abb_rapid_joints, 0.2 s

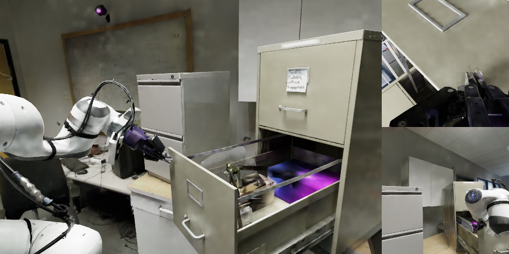R joints 21 -51 0 -151 -58 96 40, 347 -105 399, 31 -79 -54, 32 62 -72, 2. Camera -190 -546 674, 81 53 -23, 54 -84 -4
MoveAbsJ [20.6,-51.2,-0.3,-151.4,-58.5,96.0,39.7], vmax, fine, tool0;
g_MoveTo 1.7;

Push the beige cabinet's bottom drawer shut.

MoveAbsJ [19.3,-49.6,-2.2,-152.2,-59.9,97.4,40.6], vmax, fine, tool0;
